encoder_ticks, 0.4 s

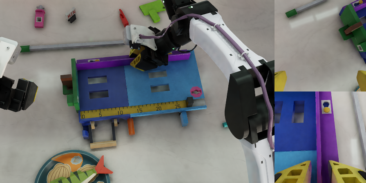R joints 19 138 116 -56 -44 -72, 447 -34 67, -7 71 -70, 100 10 0, 20. L joints -7 76 66 -50 7 11, 325 244 178, 46 -18 -87, -34 -94 1, 87. Camera 3 2 859, 40 -5 -91, -3 -100 4
2265,3619,3373,1415,1546,1233,20,1967,2914,2798,1479,2127,2172,87

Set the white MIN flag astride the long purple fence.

2225,3600,3471,1266,1538,1177,20,1967,2914,2798,1479,2127,2172,88
